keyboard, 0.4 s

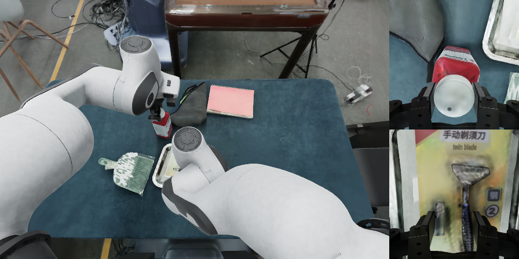R -14 798 177, 0 100 1, -28 1 -96, 40. L -130 680 356, 0 100 -1, -7 -1 -100, 38. Camera 860, 0 92 39, 100 0 0

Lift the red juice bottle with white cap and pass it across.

R> a6 f12 w1 x40 L> x38
